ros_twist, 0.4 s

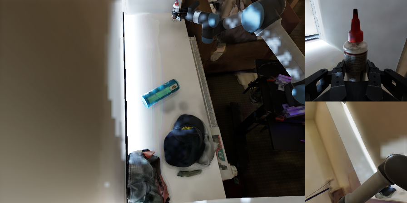R 726 -569 71, 79 -55 -26, -57 -82 0, 37. Camera 800 591 975, 3 -45 -89, -100 -8 0

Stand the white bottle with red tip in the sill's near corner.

twist: {linear: {x: 0.000, y: 0.000, z: -0.029}, angular: {x: 0.00, y: 0.00, z: 0.00}}
gripper: {position: 0.000}
